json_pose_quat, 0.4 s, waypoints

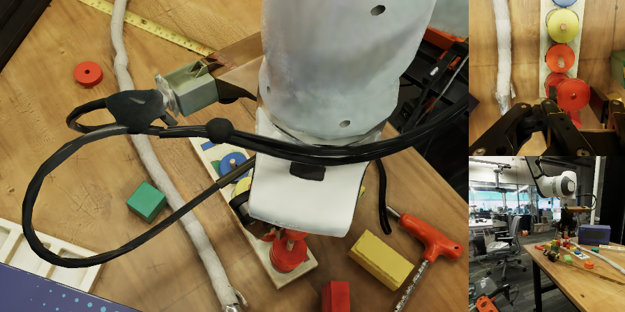R 595 137 86, 1 3 -100, -95 31 0, 35. Camera 777 203 560, -36 -29 -88, -66 75 2
{"arm": {"position": [0.595, 0.137, 0.086], "rotation": [0.015, -0.586, 0.810, 0.009], "gripper": 0.035}}

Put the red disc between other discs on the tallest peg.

{"arm": {"position": [0.605, 0.144, 0.087], "rotation": [-0.001, -0.581, 0.814, 0.001], "gripper": 0.018}}
